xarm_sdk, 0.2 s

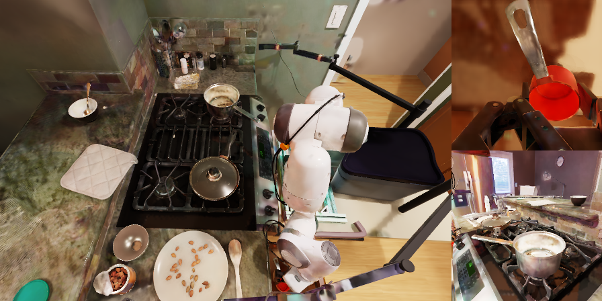R 108 506 -140, 21 16 -96, -97 12 -20, 54. Camera 335 584 878, 3 -57 -82, -100 -6 0
arm.set_servo_cartesian([107.9, 505.5, -140.3, -168.6, 10.6, -94.8])
arm.set_gripper_position(524)

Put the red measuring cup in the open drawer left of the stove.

arm.set_servo_cartesian([104.3, 503.5, -151.4, -167.6, 10.0, -94.8])
arm.set_gripper_position(140)
